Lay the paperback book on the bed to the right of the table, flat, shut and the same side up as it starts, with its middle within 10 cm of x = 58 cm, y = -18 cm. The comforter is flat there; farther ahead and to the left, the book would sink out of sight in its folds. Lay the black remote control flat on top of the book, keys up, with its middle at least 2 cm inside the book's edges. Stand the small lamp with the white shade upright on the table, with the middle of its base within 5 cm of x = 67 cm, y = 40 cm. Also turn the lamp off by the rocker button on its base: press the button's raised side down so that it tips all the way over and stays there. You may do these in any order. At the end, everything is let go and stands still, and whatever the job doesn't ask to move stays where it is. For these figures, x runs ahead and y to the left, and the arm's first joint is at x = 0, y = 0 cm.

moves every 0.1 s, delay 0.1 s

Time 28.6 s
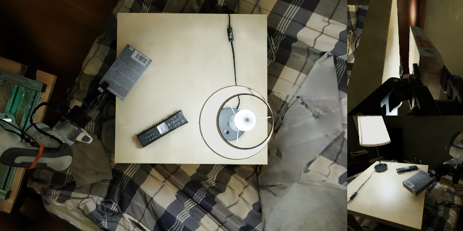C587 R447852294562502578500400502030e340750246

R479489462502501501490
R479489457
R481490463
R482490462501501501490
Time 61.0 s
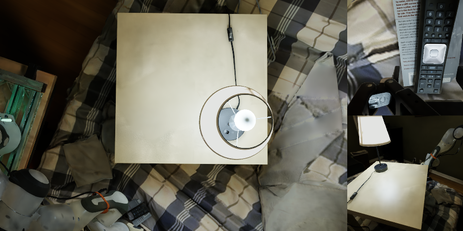C587 R462950160513599504449504586073e391801200

R488433538509504496493
R491428544510504494495
R492422548510505493491
R489440537508503496495
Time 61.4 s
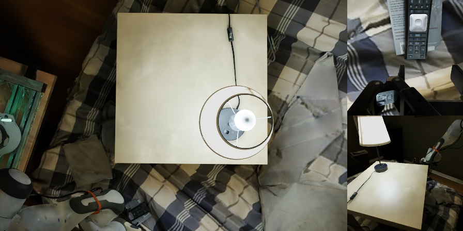C587 R464933168520598509451502587064e383787201

R488439537508502496495
R489438539508502496494
R493430543509503494495
R494424545510503493491
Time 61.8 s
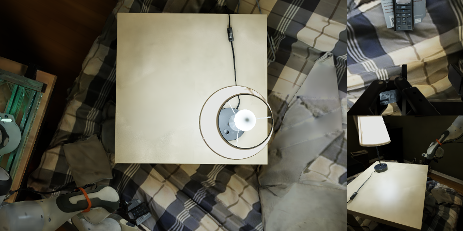C587 R466915177527595514454500589056e373775206

R493420546510502493495
R493421545509502493491
R494424545509502493495
R498428545509502493491
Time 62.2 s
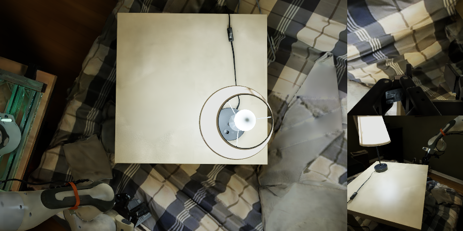C587 R470893188537590521456497590046e363764214

R501432545509502492495
R506437544508502492491
R510440544508502492495
R515446544509502492490
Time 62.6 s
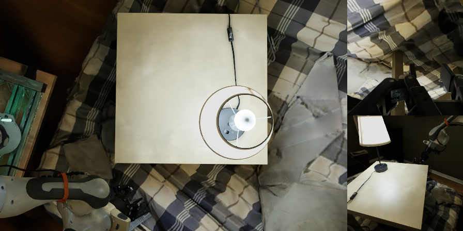C587 R474874200546585526458495591036e356757225

R520449544509502491494
R523457541509502492490
R527463538508502492495
R528469534508501493500
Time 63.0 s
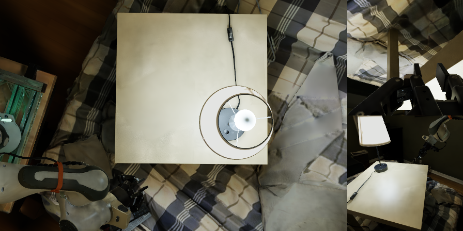C587 R481860211554579530460493591025e352754232

R532474532508502493495
R537477530508502493494
R540480529508503492495
R546486528508503492495
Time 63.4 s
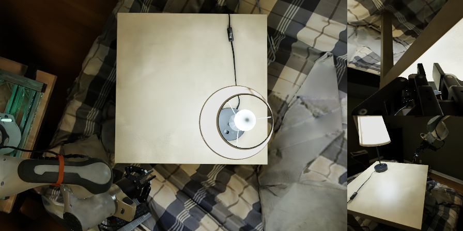C587 R489853220559574533460491591017e353754234

R549491528508503493495
R552494527508503493500
R543497521507502494500
R545497521508503494494
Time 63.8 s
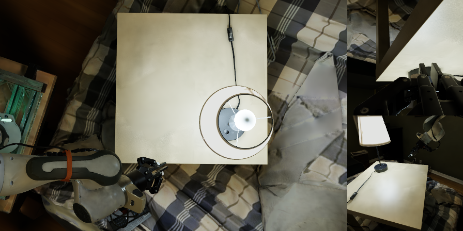C587 R500850228564568535461489592012e358756231

R546497521508503494494
R551496523508503493500
R544497521506502494500
R546498522506502494500
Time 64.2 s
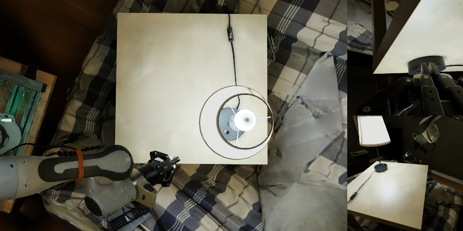C587 R510849233568564537463487592006e365760226

R547499522506502494500
R551498524506502494500
R544499520506501495500
R546501521505501495493
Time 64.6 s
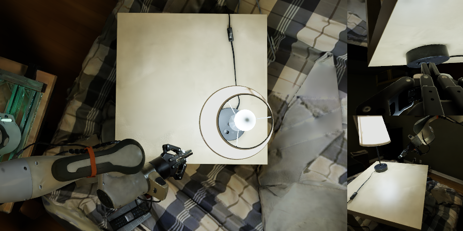C587 R521848239571559538463485592006e373765223

R548502520504501496493
R552503522503501496495
R545504519503501497500
R546506519503502498500
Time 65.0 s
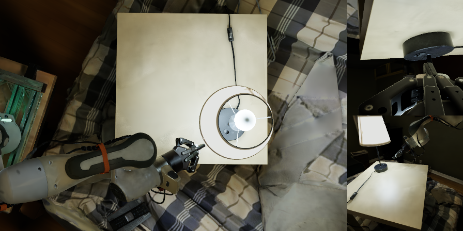C587 R532848245573555540462484591000e381771222

R545507518503502499500
R544506516
R541506516
R534505513
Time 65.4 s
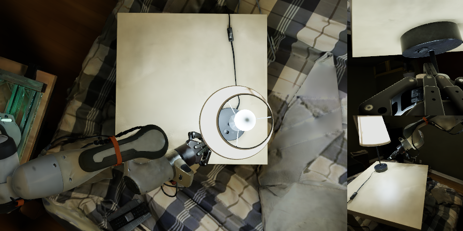C587 R542849250574553540463483591000e389778224

R529504511
R524504509
R521503508
R518503508
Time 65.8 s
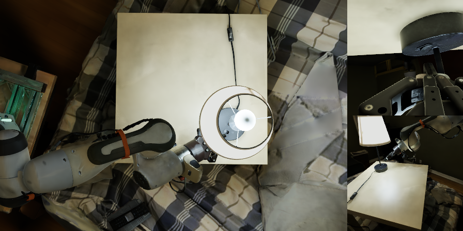C587 R549850253575553540463483592000e394783227

R517503508
R516503509
R515504509
R513504509
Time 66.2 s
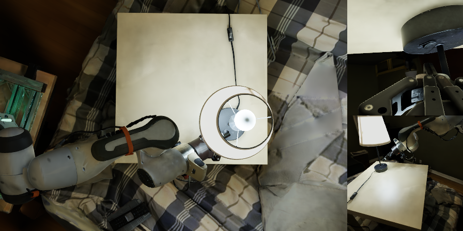C587 R552850254576553539464484592000e396785229

R510504508
R508503507
R506503506
R504503505
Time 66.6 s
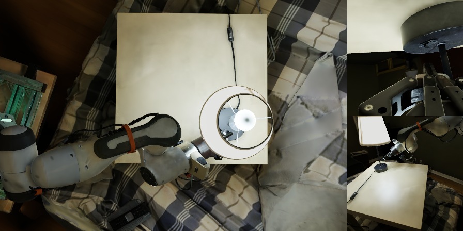C587 R554850255576552539464484592000e398787230

R504503505
R503503506
R503502506
R502502504
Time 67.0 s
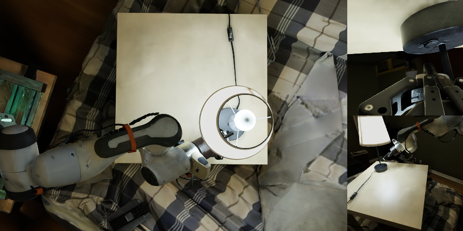C587 R555851255575553539464483592000e398787230

R501501502
hold
hold
hold
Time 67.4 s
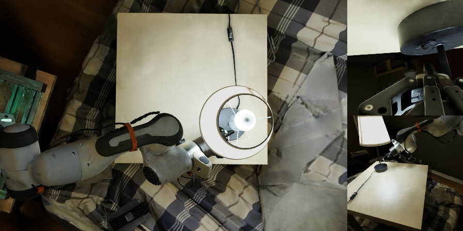C587 R555851256575553540464482592000e399788231

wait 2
R499504500
R499508500
R499511500
R499513500500499500500
R499513499
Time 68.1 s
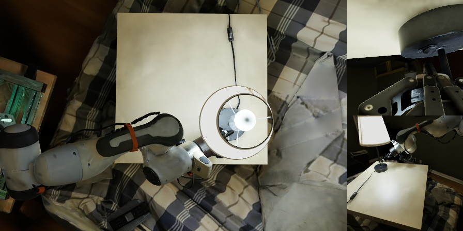C587 R555853256574553540464481591000e399789231

R500512499
R500510499
R500511499
R499513499
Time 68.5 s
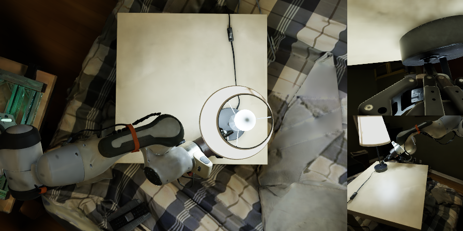C587 R555856256574554541464481591000e400790231

R499514499
R499506499
R498499499
R493490497
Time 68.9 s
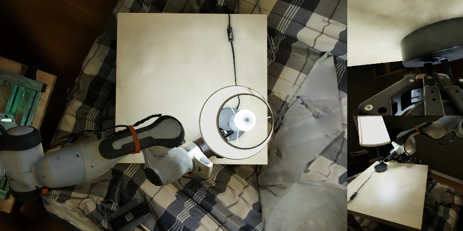C587 R556857256574553541463481591000e400791230

R488481495
R483478496498497494516
R478477499497495489516
R475483502497493485537
R475491503496493485529
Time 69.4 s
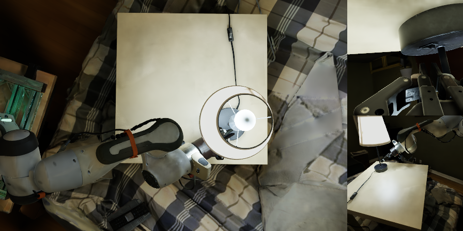C587 R555851256576548543459484590015e398790226

R478497504496494485521
R483501505496495488513
R485502506496496488519
R487501507497496488515
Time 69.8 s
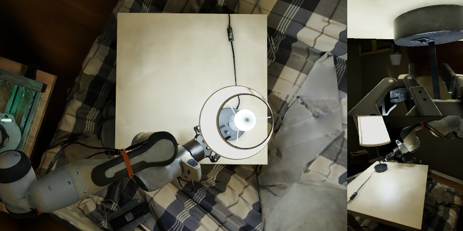C587 R550849257579538548451492587041e395793214

R488499507497496489512
R490498504498498492500
R491497501498499495500
R492496501498500498500
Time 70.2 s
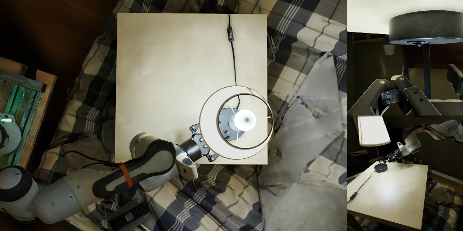C587 R549850258580531551447497585055e395800206

R492495502
R492494502497501499500
R492494502497501499500
R492496502
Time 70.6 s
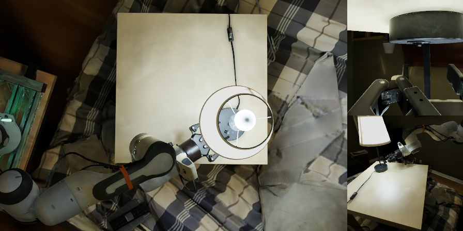C587 R548849258580530551447499585055e394801205

R494499500
R496502498
R498502498
hold
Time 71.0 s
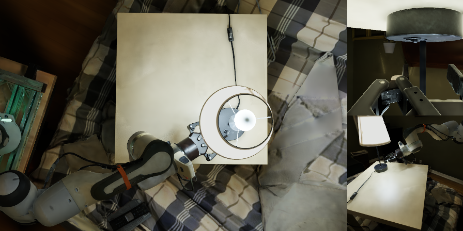C587 R547849259581531550447500585055e394801204

hold
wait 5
R512500507
R523500513
R534501520
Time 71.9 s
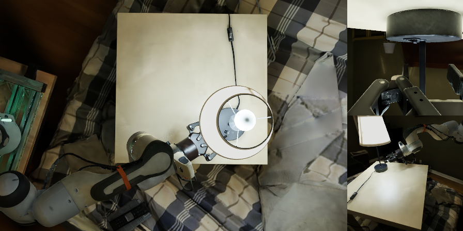C587 R547849259581531550447500585055e394801204

R540500522
R536498519
R530495513500499499493
R525494507501499499493
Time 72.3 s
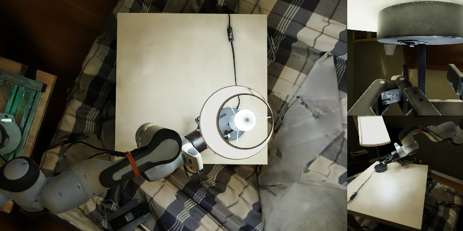C587 R554850266581532549448500585054e400802213

R518495501501499499460
R513497499501499500460
R509498499501498500460
R507499500500498500464
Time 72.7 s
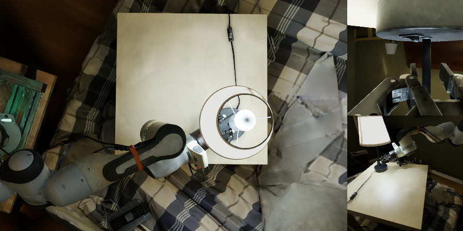C587 R558849267581531549449500586031e402803217

R506499501500498500473
R505499501500498500482
R504499503500498500489
R503499503500498500489
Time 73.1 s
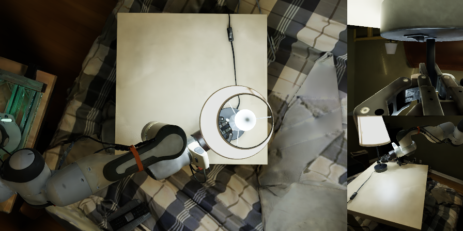C587 R559849266581531549448500586011e402803218

R503499503500499500489
R501499502
hold
hold
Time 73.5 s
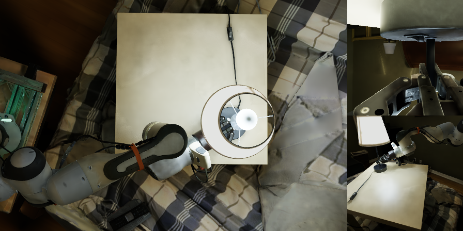C587 R560849266581531550447500585011e403803219

hold
R497484499
R494469497
R494469497
R494470498
R495474498
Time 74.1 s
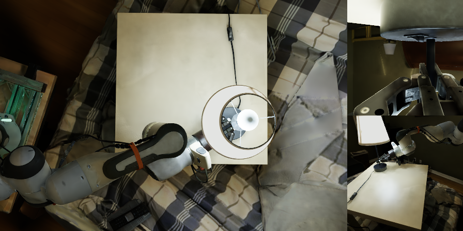C587 R560847266581532550447499585011e402802219

R495480499
R495483499
R496484499
R496484498
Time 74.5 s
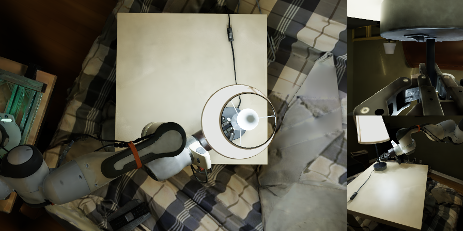C587 R559845266581532550447500585011e402800219

R496487498
R497492497
R498497498
hold
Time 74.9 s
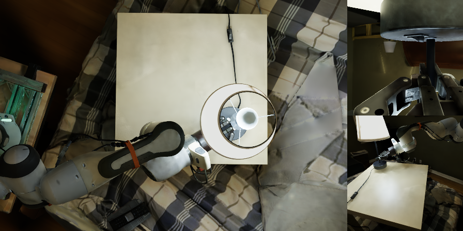C587 R559841266581532550447501585011e400797219

R500502501
hold
R502500501
R502499501
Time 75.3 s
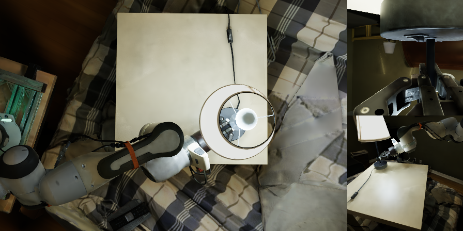C587 R558842266581532550447501585011e400797219

R502498501
R502499501
R502500500
R502501500
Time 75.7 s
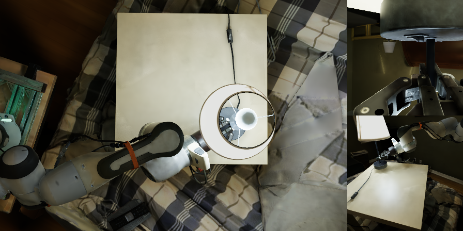C587 R558841266581532550447500585011e400797219

R502502499
R502502499
R502501499
R502500500
R502498500
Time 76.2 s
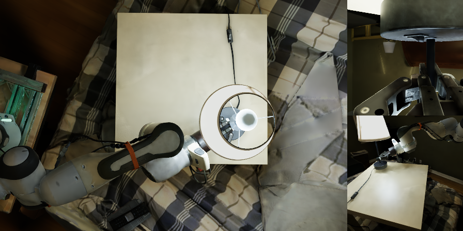C587 R558842266580532550447499585011e400797218

R502498500
R502498499
R502499499
R502500499
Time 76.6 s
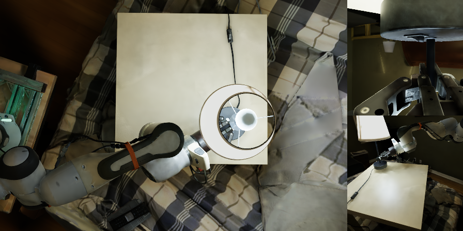C587 R558841266581531550447500585011e400798218

hold
hold
hold
hold
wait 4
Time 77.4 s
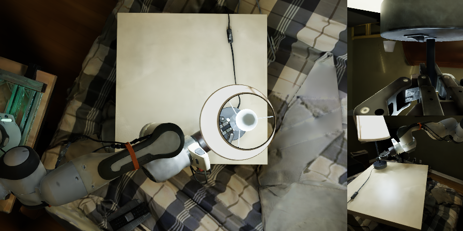C587 R558841266581531550447500585011e400798219

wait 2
R489501508500499500490
R478501517
R467501526500498501490
R457501531500496501490
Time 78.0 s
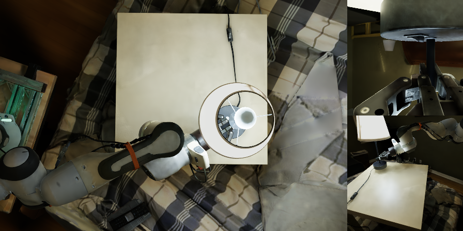C587 R557841268581530550447500585011e400798218

R455502529499496501490
R452501529499495501490
R451501529499495501490
R453501527499495501490
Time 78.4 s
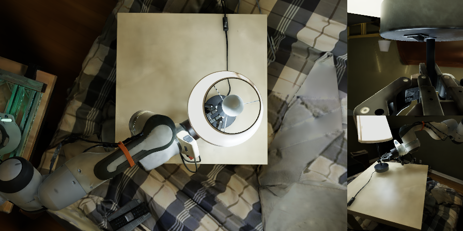C587 R548841277580531552446500584011e398799212

R452500529499495500490
R451498530499495499490
R454496529500495499490
R457497527500495498490
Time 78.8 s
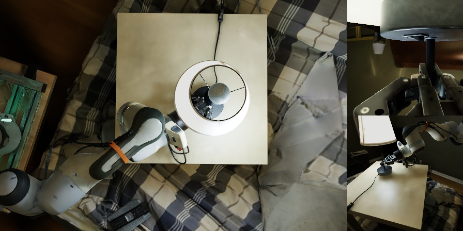C587 R537843285578533554443499582011e396802207

R461498524500496497490
R469501517500496497490
R477503511500497497490e494520482
R484505505501497497490
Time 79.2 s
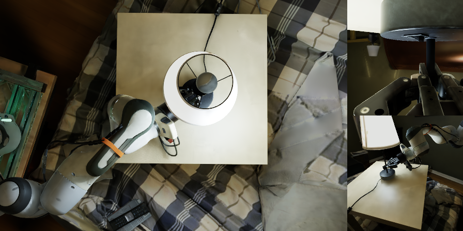C587 R529846292576534556441499581011e396808203

R488505502501498497490
R489503501501499497490
R489504502
R488503502501499498540e495508490
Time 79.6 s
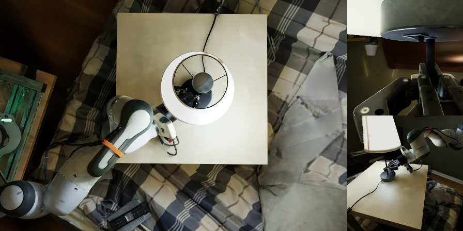C587 R528849292576532556441500580011e396812201

R488503502501499499540e494504491
R487503502500499500540
R485507503499498501535
R485508503499498501526
